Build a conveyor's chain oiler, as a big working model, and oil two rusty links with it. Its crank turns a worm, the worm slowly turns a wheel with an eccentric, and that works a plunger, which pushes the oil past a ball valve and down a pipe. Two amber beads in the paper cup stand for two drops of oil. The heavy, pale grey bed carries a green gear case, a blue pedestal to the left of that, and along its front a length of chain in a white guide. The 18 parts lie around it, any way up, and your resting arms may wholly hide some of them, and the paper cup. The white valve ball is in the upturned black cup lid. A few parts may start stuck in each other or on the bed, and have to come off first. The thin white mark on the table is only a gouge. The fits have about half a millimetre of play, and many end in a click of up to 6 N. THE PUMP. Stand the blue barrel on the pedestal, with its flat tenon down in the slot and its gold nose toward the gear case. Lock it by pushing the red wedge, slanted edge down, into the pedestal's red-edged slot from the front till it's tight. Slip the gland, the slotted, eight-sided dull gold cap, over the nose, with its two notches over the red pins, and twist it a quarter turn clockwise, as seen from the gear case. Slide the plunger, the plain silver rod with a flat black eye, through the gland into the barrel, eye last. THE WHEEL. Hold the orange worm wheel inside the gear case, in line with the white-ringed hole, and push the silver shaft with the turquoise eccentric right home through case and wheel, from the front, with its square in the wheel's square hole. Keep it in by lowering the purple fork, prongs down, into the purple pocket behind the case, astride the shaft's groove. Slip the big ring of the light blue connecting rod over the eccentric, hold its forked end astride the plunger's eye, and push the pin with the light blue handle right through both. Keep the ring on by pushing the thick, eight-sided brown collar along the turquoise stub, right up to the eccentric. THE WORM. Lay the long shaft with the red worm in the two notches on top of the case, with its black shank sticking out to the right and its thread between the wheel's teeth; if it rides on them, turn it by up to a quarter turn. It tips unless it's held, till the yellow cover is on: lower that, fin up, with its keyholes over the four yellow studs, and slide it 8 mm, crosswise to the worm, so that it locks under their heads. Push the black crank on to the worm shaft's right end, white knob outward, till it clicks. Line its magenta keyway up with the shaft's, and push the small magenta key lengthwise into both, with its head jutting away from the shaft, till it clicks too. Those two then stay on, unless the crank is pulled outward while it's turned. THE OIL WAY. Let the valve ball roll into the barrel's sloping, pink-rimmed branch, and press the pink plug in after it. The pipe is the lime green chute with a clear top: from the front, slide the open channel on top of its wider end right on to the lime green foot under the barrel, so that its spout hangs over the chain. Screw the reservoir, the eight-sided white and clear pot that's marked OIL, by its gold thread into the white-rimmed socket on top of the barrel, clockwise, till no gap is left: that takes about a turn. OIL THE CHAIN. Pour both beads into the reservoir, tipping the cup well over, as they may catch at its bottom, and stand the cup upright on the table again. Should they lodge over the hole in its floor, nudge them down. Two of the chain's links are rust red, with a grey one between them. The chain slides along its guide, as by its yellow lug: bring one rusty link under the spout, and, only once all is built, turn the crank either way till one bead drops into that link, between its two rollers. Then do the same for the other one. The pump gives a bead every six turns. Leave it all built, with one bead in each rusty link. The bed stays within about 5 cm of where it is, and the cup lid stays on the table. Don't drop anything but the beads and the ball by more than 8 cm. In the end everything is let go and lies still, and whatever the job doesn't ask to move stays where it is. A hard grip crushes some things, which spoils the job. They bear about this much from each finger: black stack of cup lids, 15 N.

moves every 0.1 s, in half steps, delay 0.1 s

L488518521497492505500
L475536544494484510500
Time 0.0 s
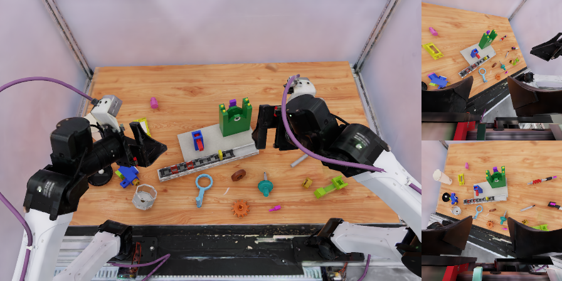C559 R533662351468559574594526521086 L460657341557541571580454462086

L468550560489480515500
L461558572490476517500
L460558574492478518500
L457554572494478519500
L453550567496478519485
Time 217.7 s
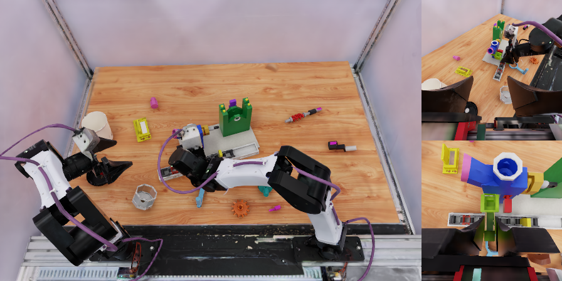C559 R477725368476554581595498530022 L432687353576521561563500422085

R492490509503500506490
R492490509503502506490
R492490509503502506490
R493488508503502506490
R492484507505500507490
R491482504505500507490
R491478504505500507490
R493482505505500507490
R496486507505502507490
R498488508505502507490
R500492509505502507490
R496490507505502507490
R492490502505500507490
R487488502505500507490
R484488500505502507490
R489486503505502507490
R493484508505502507490
R496482507505502507490
R498480508505502507490
R495482509505502507490
R494486510507502508490
R494484510507502508490
R494486510505502507490
R494486510505502507490
R492484509507502508490
R494486510507502508490
R494484510507502508490
R494484510507502508490
R492484509507502508490
R494486510507502508490
R494484510507502508490
R492484509507502508490
R494484510507502508490
R494484510507502508490
R492482509505502507490
R492480507505502507490
R491478504505502507490
R489476503505502507490
R489480503505502507490
R487486502505502507490
R487490502505502507490
R486496501505502507490
R490492506505502507490
R496490507505502507490
R500486509505502507490
R504484509505502507490
R499482506505502507490
R494482503505502507490
R492482502505502507490
R487480502504502509490
R483480502504502509490
R488482505505502507490
R491484508505502507490
R493484512507502508490
R493484512507502508490
R493484512507502508490
R491484511507502508490
R491484511507502508490
R491484511506502510490
R491484511506502510490
R491484511506502510490
R491484511506502510490
R491484511506502510490
R491484511506502510490
R491484511506502510490
R491484511506502510490
R491484511506502510490
R494486503504502509490
R494486494504502509490
R495488493504502509490
R496488486504502509490
R499488481502502508490
R499490477502502508490
R501490482502502508490
R501490489502502508490
R503490490503502506490
R501490487503502506490
R501490487503502506490
R501490487503502506490
R501490487503502506490
R501490487502502508490
R501490489503502506490
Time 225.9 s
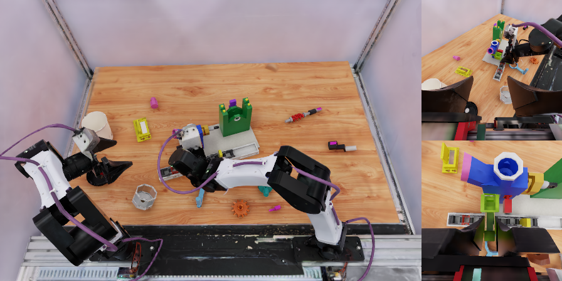C559 R477725368476553581595498530022 L432687353576521561563500422085

R505490491
R505490491
R505490491
R507494492
R507500492
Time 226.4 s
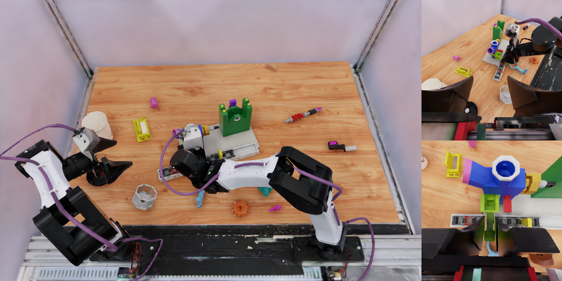C559 R476724368474551582596502529022 L432687353576521561563500422085

R509502496
R509506496498500495490
R508506498498500495490
R508506498498500495490
R505506498
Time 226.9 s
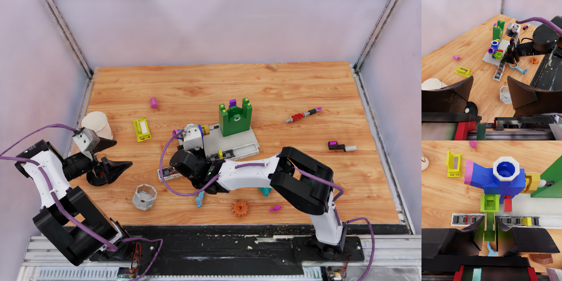C559 R477723368474551582596502529022 L432687353576521561563500422085

R505510498
R504514498496498495490
R502514497496498495490
R502512497
R499510497
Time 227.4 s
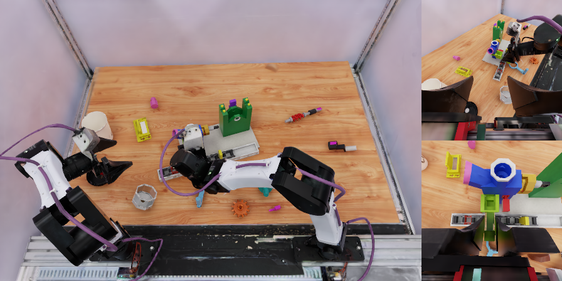C559 R478723367475551583596501528022 L432687353576521561563500422085

R498508499
R496508500
R496506500
R496506500
R492506498499502502490
R488506498500506504490
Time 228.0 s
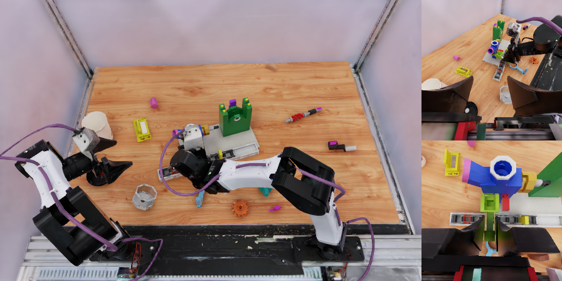C559 R478723367475552582596500529022 L432687353576521561563500422085

R488506498500506504490
R488506498501506503490
R488500500502506504490
R489496503502504504490
R491492504502504504490
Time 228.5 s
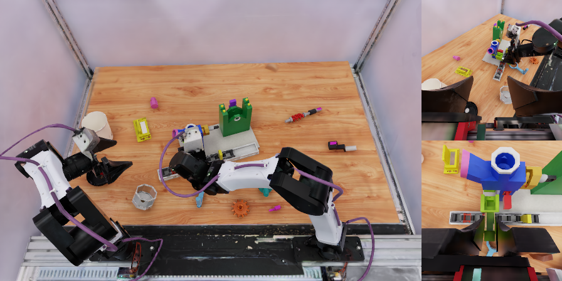C559 R477725366476553581596501528022 L432687353576521561563500422085

R490492506503504502490
R493494505503504502490
R496498502
hold
R504500505
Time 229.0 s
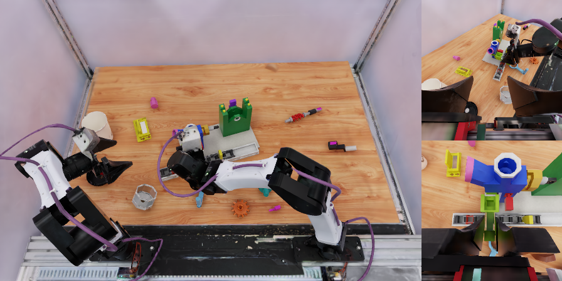C559 R476724367476551582596502527022 L432687353576521561563500422085

R504500509
R503502511
R502502513
R502500513
R502498513
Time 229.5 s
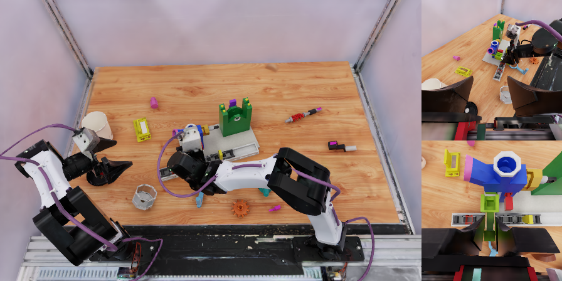C559 R476725367477551583597501526022 L432687353576521561563500422085

R500496512
R501496510
R501496510
R501496510
R501496507
R501496507
R498496503
R496498500
